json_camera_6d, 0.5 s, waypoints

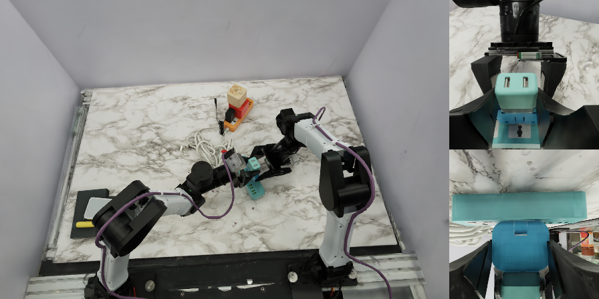R 106 72 891, -48 59 65, 41 80 -43, 65. L 95 53 844, 91 -38 18, 42 80 -43, 41. Camera 889, -1 -45 -89
{"right": {"position": [0.106, 0.072, 0.891], "rotation": [0.774, -0.059, 0.631, 0.411, 0.804, -0.429], "gripper": 0.065}, "left": {"position": [0.095, 0.053, 0.844], "rotation": [-0.018, -0.468, -0.883, 0.418, 0.799, -0.432], "gripper": 0.041}}

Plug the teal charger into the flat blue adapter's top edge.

{"right": {"position": [0.110, 0.066, 0.883], "rotation": [0.775, -0.062, 0.629, 0.412, 0.804, -0.428], "gripper": 0.089}, "left": {"position": [0.088, 0.056, 0.839], "rotation": [-0.006, -0.479, -0.878, 0.417, 0.797, -0.438], "gripper": 0.083}}
